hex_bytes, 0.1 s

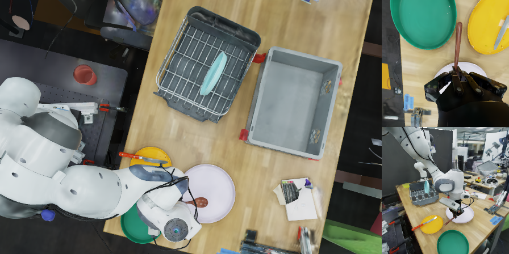R -45 1142 -232, -2 100 2, 4 -2 100, 10. Camera 1207, 0 100 6, 100 0 0

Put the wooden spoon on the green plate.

8A17B67F9800800800FF4
